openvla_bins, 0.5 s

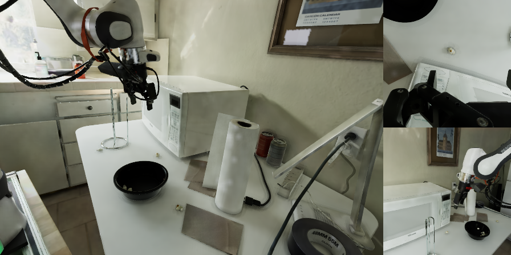R -191 -79 720, 1 85 52, -81 -30 51, 89. Camera 453, 8 -93 -36

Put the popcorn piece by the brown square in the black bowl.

138 212 185 128 153 128 255
